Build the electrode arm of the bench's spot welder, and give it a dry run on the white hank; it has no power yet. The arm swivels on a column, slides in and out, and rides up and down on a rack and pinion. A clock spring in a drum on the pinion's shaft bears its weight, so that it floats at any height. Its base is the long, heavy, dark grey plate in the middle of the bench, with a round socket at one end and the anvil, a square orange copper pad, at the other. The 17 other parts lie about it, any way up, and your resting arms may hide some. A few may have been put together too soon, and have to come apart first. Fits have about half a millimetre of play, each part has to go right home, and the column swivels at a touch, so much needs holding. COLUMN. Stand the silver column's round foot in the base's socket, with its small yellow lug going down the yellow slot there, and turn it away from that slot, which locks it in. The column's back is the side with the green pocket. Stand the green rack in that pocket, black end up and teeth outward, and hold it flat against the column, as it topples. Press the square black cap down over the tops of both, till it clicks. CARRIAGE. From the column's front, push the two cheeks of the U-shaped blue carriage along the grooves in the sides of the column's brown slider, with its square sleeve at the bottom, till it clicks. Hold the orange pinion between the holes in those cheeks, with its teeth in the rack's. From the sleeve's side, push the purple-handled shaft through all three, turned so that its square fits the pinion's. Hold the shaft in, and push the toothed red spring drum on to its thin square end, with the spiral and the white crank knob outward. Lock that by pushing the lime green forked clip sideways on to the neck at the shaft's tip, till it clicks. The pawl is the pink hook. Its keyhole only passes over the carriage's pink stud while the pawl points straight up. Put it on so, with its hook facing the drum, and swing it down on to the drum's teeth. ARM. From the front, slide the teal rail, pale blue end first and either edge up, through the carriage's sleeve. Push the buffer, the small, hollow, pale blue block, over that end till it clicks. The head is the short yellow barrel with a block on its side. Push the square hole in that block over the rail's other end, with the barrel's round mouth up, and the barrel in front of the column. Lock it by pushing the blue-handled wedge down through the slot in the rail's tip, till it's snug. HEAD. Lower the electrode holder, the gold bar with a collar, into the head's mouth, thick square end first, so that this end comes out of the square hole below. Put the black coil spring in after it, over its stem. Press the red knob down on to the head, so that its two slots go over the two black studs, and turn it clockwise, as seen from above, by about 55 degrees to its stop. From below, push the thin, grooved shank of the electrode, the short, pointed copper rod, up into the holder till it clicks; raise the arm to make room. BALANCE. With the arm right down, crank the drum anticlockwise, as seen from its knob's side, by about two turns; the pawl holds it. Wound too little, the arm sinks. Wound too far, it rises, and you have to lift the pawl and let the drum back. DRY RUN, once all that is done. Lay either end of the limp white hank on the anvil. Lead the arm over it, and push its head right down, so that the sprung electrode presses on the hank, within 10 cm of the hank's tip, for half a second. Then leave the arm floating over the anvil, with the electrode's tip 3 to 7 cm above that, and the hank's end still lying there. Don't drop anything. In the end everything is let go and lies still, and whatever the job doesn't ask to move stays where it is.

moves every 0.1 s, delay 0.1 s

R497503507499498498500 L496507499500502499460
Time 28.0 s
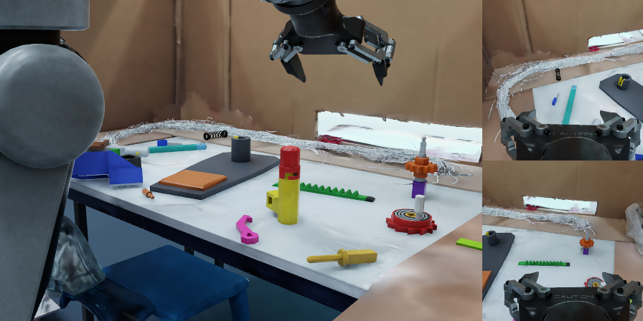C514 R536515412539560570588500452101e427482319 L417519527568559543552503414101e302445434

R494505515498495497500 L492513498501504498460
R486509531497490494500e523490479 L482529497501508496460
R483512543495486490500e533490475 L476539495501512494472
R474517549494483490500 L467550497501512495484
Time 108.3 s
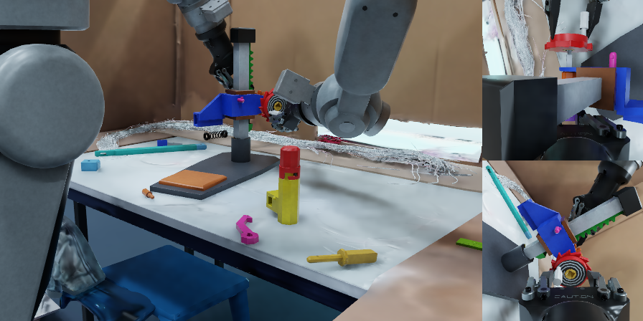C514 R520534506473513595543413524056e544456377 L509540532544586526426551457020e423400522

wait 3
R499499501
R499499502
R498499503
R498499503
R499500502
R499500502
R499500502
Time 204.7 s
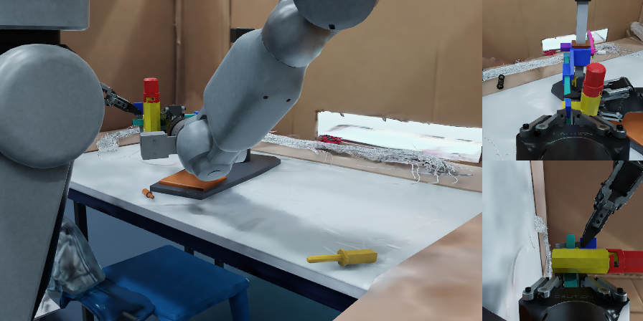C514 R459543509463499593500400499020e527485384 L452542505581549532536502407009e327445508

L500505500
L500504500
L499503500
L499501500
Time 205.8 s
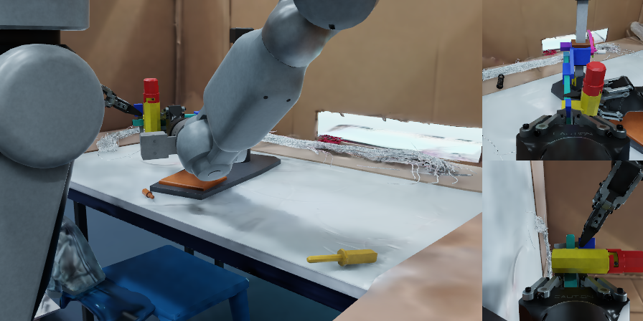C514 R459543509463499593500400499020e527485384 L452542505581549532536502407009e327446508

L500499500500500500505
hold
hold
hold
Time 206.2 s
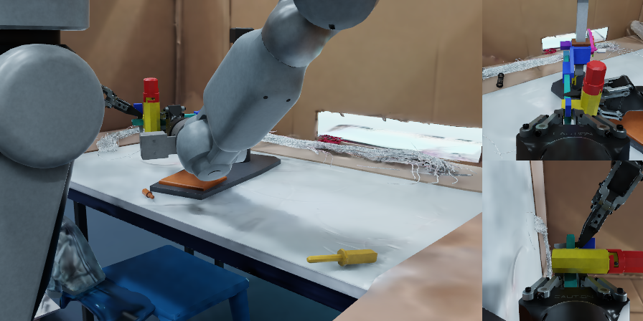C514 R459542508463499593501400499020e527485384 L452542505581550532536502407016e327445508

L497498499
L493496498
L488492495500503499500
L486488492500506498500
L491486494500516496531
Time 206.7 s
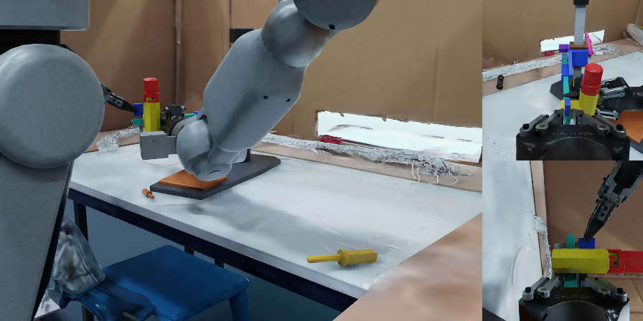C514 R459542509463499593501400499020e527485384 L448539503583548528532502405016e325439508

L499484495500525494531
L502484506502530493522
L506483506502535491506
L506484510502534491500
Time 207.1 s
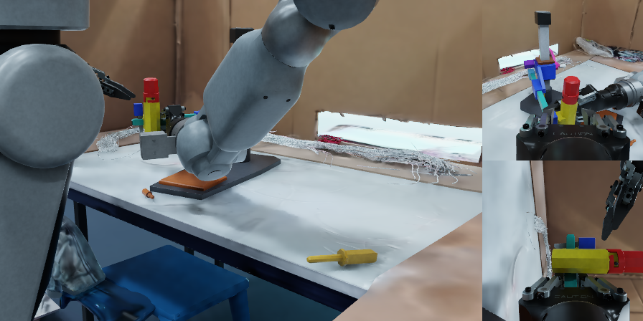C514 R459542509463499593501400499020e527485384 L451530497592537485485499401047e324432507

L506487511502531491500
L505491509502522493500
L504496510502514496500
L502499505500507499500
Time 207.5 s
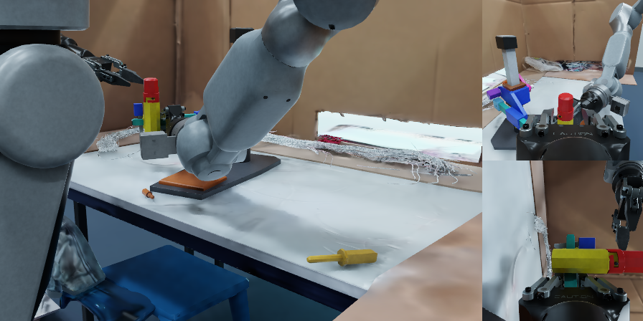C514 R459542509463499593501400499020e527485384 L452525498584529453451503413047e326438509

L502500505e500507498
Le497503497
hold
hold
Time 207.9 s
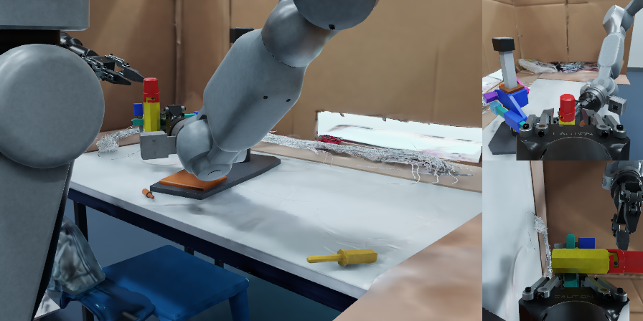C514 R459542509463499593501400499020e527485384 L453525499583528453450503414047e327441509

hold
hold
hold
L508502496
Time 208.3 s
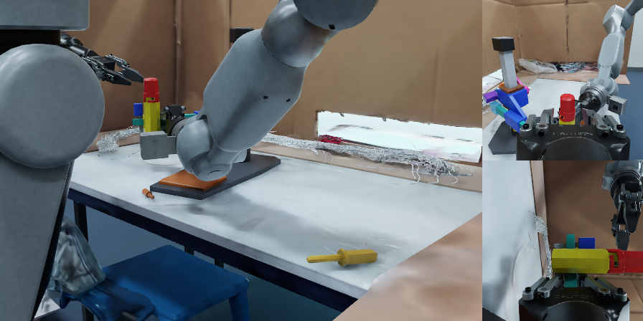C514 R459542509463499593500400499020e527485384 L453525499583529453450503414047e327442510

L516505491
L521504488
L521504489
L515502492
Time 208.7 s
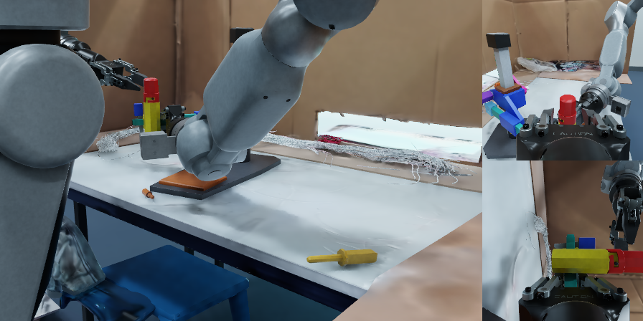C514 R459542509463499593500400499020e527485384 L459528496583529453450503414047e329445510

L509500495
L504500498501499500460
L503499499500499500460
L500499499500500500465
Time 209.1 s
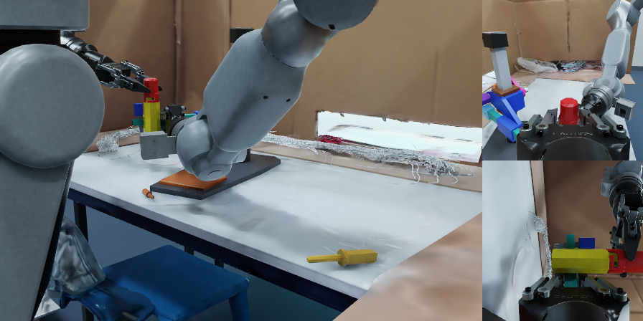C514 R459542509463499593500400499020e527485384 L462528494584529453450504413031e330447511

L500499500500500500474
L500499500500500500474
L500499500500500500474
L500500500500496500490
L500500500500492500490
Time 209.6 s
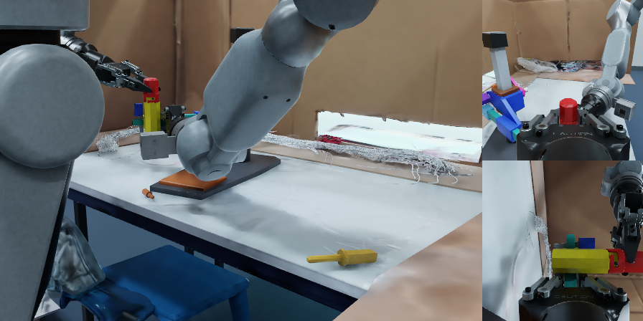C514 R459542509463499593500400499020e527485384 L462528494584529454451504413027e330447510

L500500500500484499490
L500500501500477499490
L500500500499474500490
L500500500500474500490
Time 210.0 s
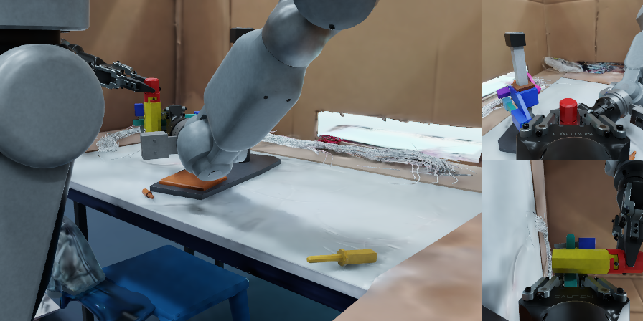C514 R459543509464499593500400499020e527485384 L463528496594528479476504403027e326443508

L499500500500473499490
L499500500499473499490e495523488
L499501500499474499490e496532485
L500499502500475499490
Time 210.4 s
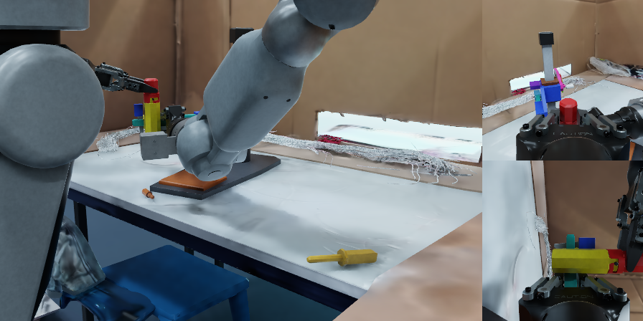C514 R459543509463499593500400499020e527485384 L462528498595527517516505401027e325448505

L500500500499482499490
L500500500499488500490
L500500500500494500490
hold
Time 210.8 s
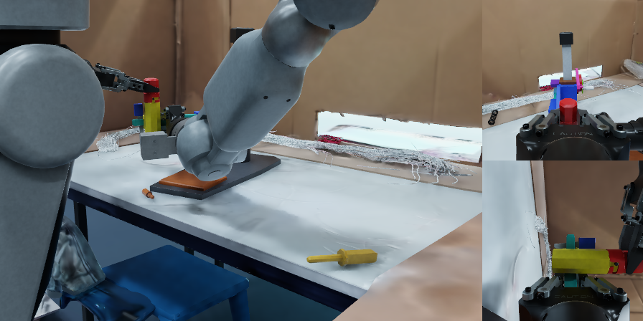C514 R459543509463499593500400499020e527485384 L462528499588526539539505408027e325459501

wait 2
L500497499
L500494499500501500490
L500490499
L501487499500502500490
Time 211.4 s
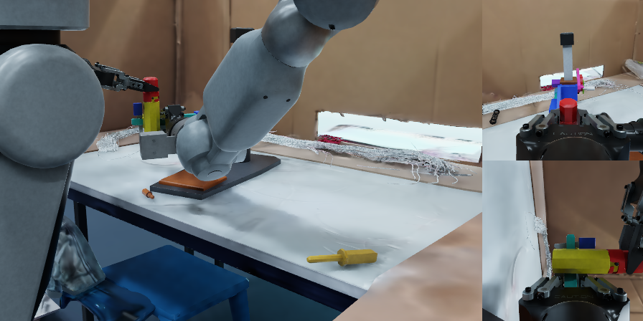C514 R459542508463499593501400499020e527485384 L461527499588527539539505408027e325458501

R501501501 L502487499
R501501501 L502488499
L501490498500502499490
L500490498500502498490
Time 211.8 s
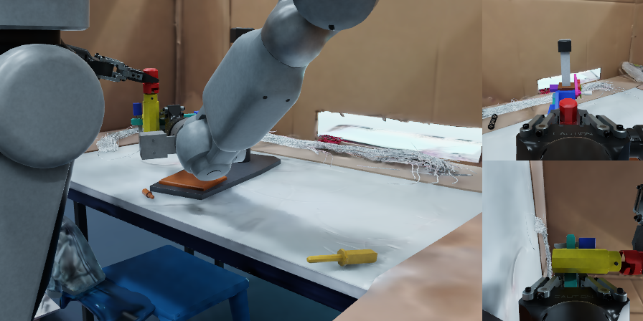C514 R459542509463499593501400499020e527485384 L462523498589526537537505407027e324455502

L496487488499504494490
L494484477499508490490
L490504473499509488490
L489521474500509487490
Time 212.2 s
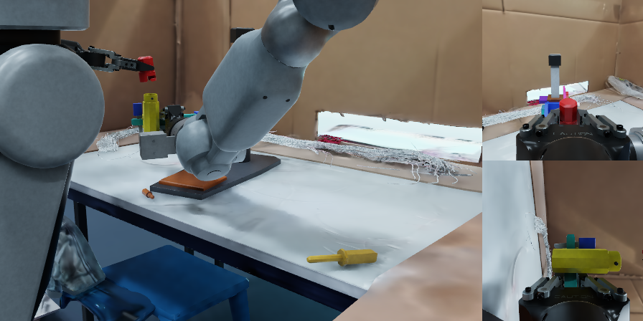C514 R459542509463499593501400499020e527485384 L461517491594515529530500405027e323454501

L490545478501505493490
L492557486503502498490e501543471
L493560488502499505490e499536470
L493561491501497510490
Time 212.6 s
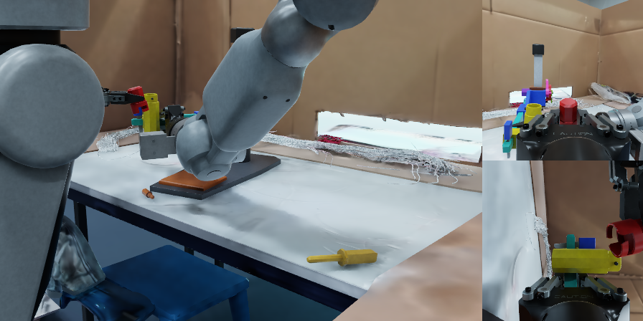C514 R459542509463499593501400499020e527485384 L458533482597506523523498403027e324467494

L495553490499497513490
L494550490497496515490
L496537494497497510490e499512485
L499528496498499506490e499511485
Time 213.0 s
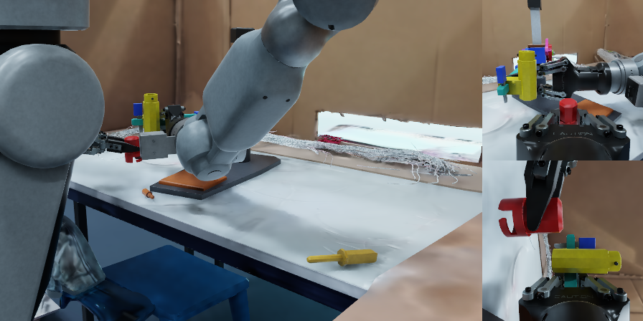C514 R459542509463499593500400499020e527485384 L456556477593525527528500404027e325475486

L499518502500499503490
L499510501
L499506500
L500502500
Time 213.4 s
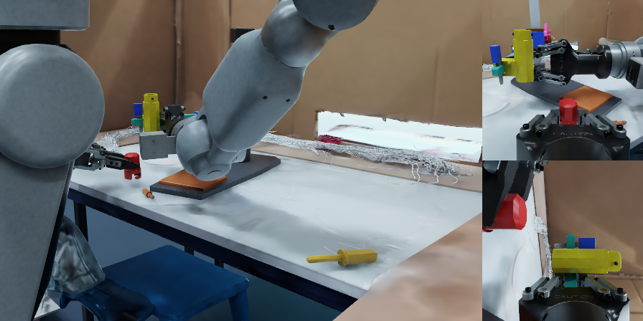C514 R459542509463499593500400499020e527485384 L455562477592528528529501404027e325478483

hold
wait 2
L500503500
L500505500
L500507501
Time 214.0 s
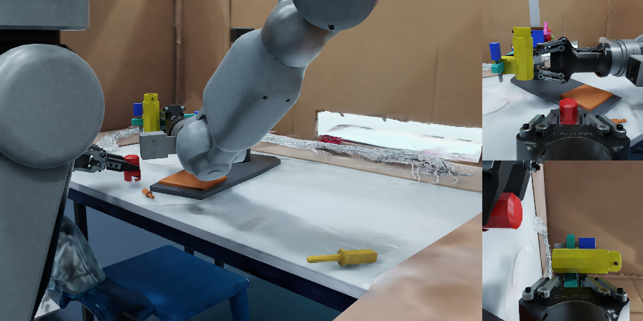C514 R459542509463499593500400499020e527485384 L455563477592528528528501404027e325479483

L500508500
L500505500
L499502500
hold
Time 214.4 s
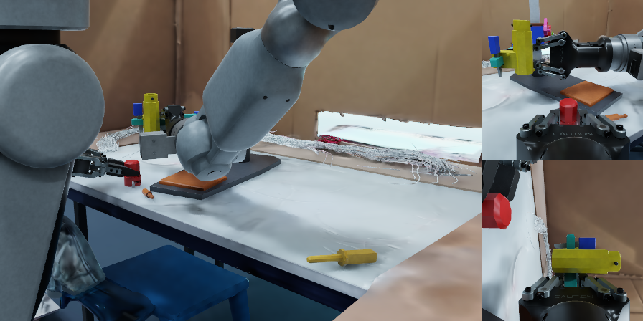C514 R459542509463499593500400499020e527485384 L455565477592528528529501404027e326480482

hold
L500500500500500501514
L500500500500500501513
L500500500500500500511
hold
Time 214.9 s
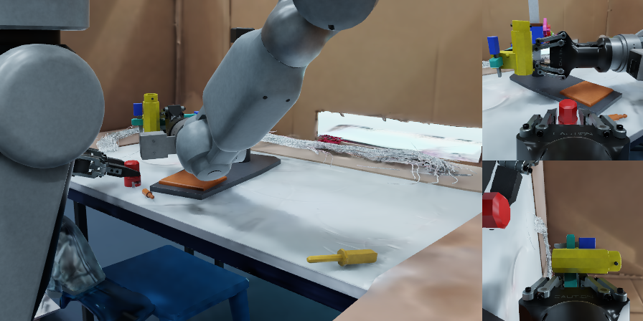C514 R459542509463499593500400499020e527485384 L455565477592528528528501404037e326480482

hold
hold
hold
R500500500500500500514
R500500500500500500513
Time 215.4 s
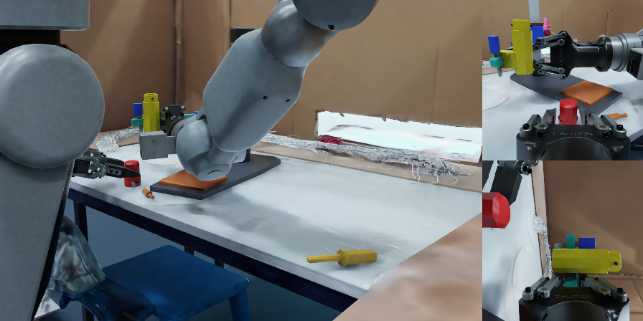C514 R459542509463499593500400499020e527485384 L455565477592528528528501404038e326480482

R500500500500500500510
hold
hold
hold
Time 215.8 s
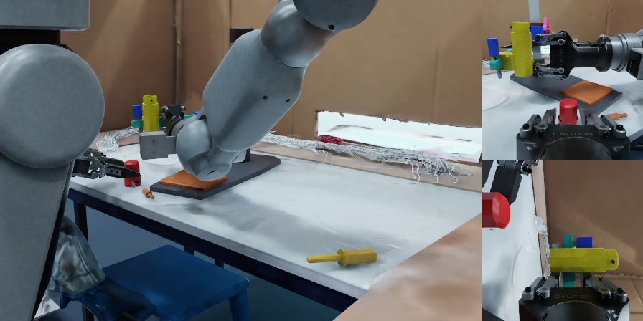C514 R459542509463499593500400499031e527485384 L455565477592528528528501404038e326480482

hold
R502500496 L496498499
R504500491 L492497498
R508502480498501502500 L481495494502501500500
R510503471496502505500 L473492491504502500500
R515505458489504516488 L461490488512505499500
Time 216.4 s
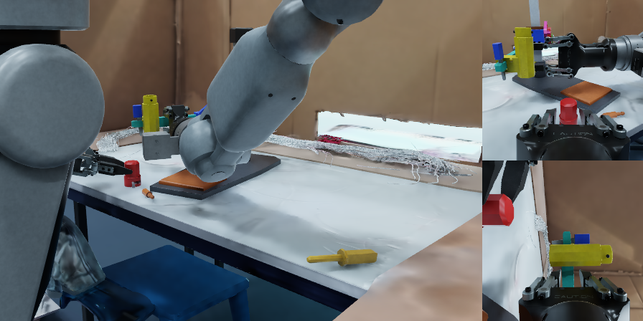C514 R462542504465500594502400500031e529483379 L450563476592527528528503404038e324477482

R518505450484506524488 L455486487520507498500e481479491
R521505444482509529492 L458490499525509500500e484480494
R521504442480510533500e500478438 L468489513528510499500
R522505440480512535500e497475438 L488488536530510499500
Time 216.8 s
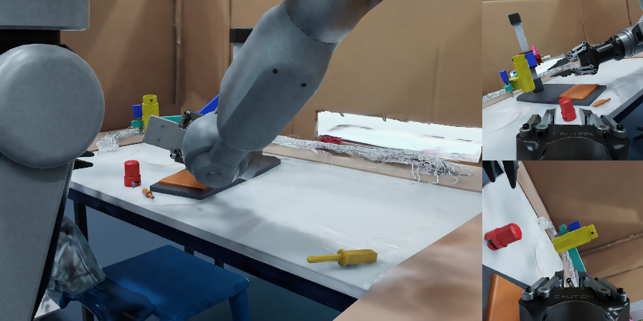C514 R472545484473511596539410521020e532475360 L435556473596516523517532407038e318470481

R524502441482515535500 L503491549530510499500
R521504441484515534500 L513486560531510498500
R522504441484516534500 L513489561530510499500
R522506440485518534500 L514489561530511498500
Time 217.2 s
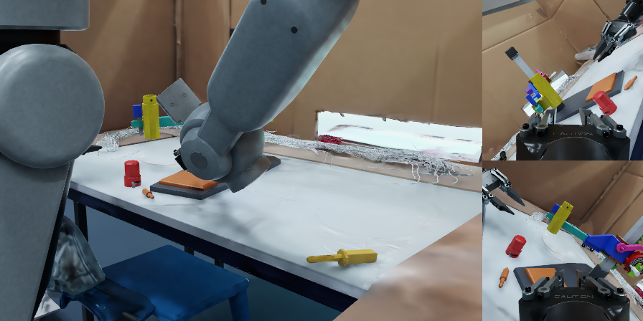C514 R484547460485526595582450527020e531463339 L437549492599506513505569428038e320466487

R522505440487519533500e491465464 L514489562531510498500
R521506440488520533500e490465468 L520491551531510499500
R524505440489522533500 L527493540530510499500
R523506441490524532500 L539496520528509498500
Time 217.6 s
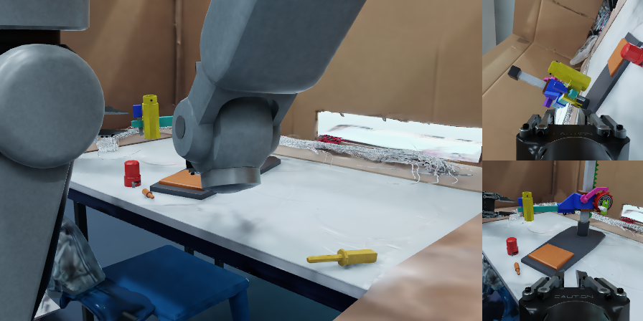C514 R496550435497540592600501503020e529448326 L446544512600500497499594465038e325468494

R524506440491525531500 L546500506527509498500
R522506440493525531500 L537501498519507498500
R524506440493526529500 L525500500513504499500
R525506440495528528500 L510503499506502501500
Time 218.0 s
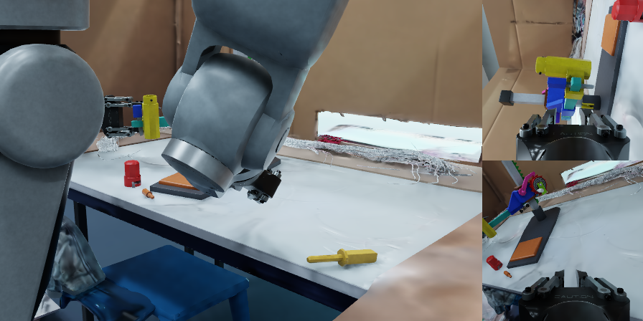C514 R507553410509553584582544464020e527435320 L462542514599500485500600498038e333476496

R525506440496529528500 L503501500
R524507440497529526500 L499502500
R523506442498528524500
R515505457499520517500
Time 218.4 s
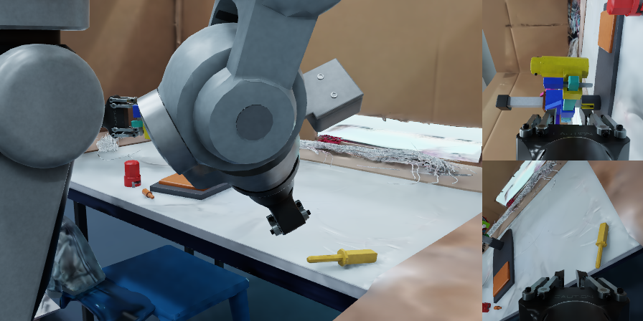C514 R518556384521563574529569433020e526425318 L464542514599501484499600502038e334477497

R511503471499513510500
R504502486499506505500
R501501494
R499501498
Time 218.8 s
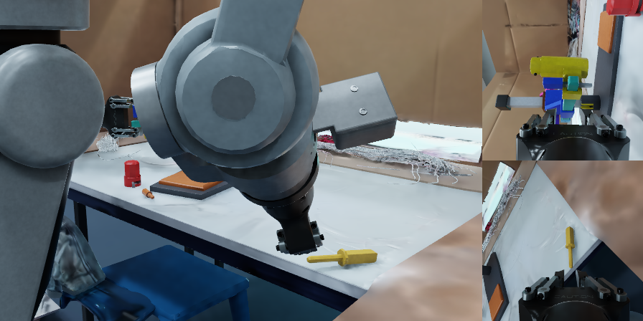C514 R521557377524566571515570430020e526422318 L464543514599501484499600501038e335477497

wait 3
R501506505 L509501498501500499500
R503512511 L519502496501500498500
R506514518 L524500495
R507514518 L523500496
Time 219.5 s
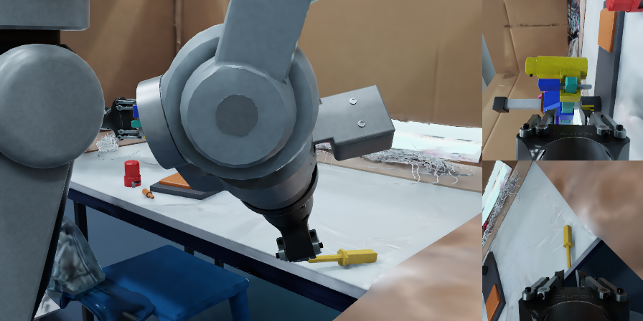C514 R521560379523567571515569430020e526425318 L469543513599500484500600502038e337479496

R506512516 L517499498
R505511514 L511498498
R504508510 L505498500
R504504508 L503498500
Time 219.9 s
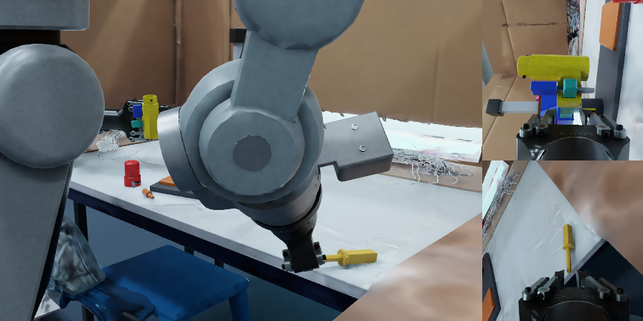C514 R523565384524567571515570430020e526430318 L474544512599500484500600503038e339482496

R502502504500499499480 L502498500500500499462
R501500502500499499480 L502498500500500499462
R501500501500500500489 L501498500500500500474
R502500501500500500493 L501499500500500500481
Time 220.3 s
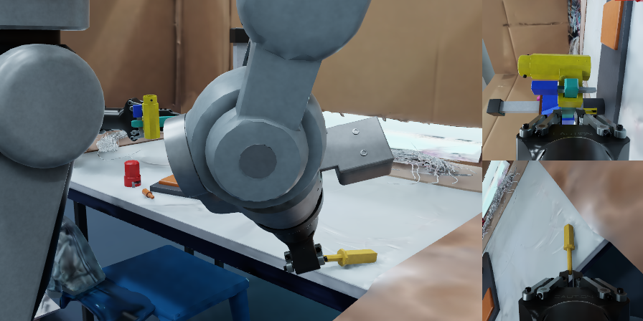C514 R523566386523566571516569430007e526432319 L475543512599500484501600503020e340482496

R502500501500500500493 L501499500500500500481
R502500500500500500493 L501500500500500500481
R501495500
R501491500
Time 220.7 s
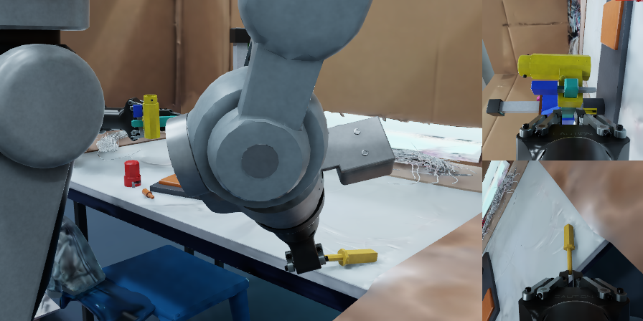C514 R524566386523567571516569430007e526431318 L475543512599500484500600503020e340482496

R498479506499495495493
R497470512498489490493
R497459522496479481493
R497453530494470473493
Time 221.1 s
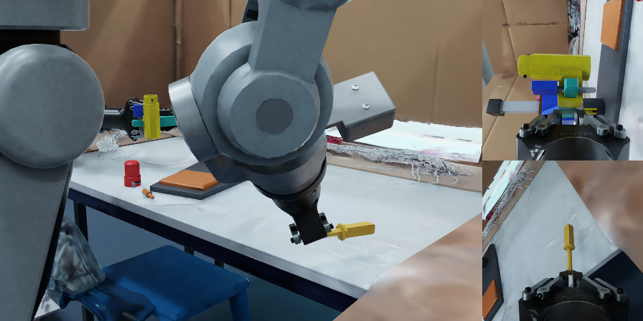C514 R523557388521567571534563430007e525422318 L475543512599500484500600503020e340482496

R498448536495466469493
R497447537496464467493
R496448537497465467493
R495449537497465466493
